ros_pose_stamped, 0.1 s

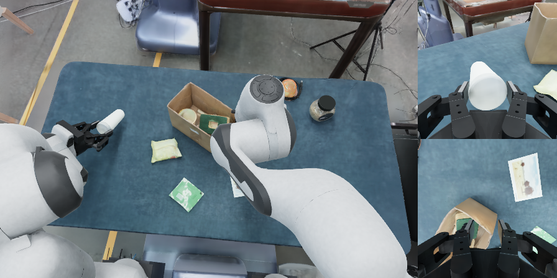R 467 -86 259, 17 5 -98, -98 0 -18, 36. L 487 401 127, 75 -40 -53, -47 -88 0, 52. Camera 66 -10 1087, 40 3 -92, 10 -100 1
right_pose: {position: {x: 0.4668, y: -0.0856, z: 0.2594}, orientation: {x: -0.707, y: 0.701, z: -0.046, w: 0.078}}
right_gripper: {position: 0.0355}
left_pose: {position: {x: 0.4874, y: 0.4014, z: 0.1274}, orientation: {x: 0.848, y: -0.210, z: 0.471, w: 0.119}}
left_gripper: {position: 0.0515}

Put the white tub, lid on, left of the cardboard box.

right_pose: {position: {x: 0.4905, y: -0.0575, z: 0.2494}, orientation: {x: -0.707, y: 0.700, z: -0.056, w: 0.088}}
right_gripper: {position: 0.0359}
left_pose: {position: {x: 0.4863, y: 0.4123, z: 0.0981}, orientation: {x: 0.823, y: -0.204, z: 0.515, w: 0.130}}
left_gripper: {position: 0.0116}
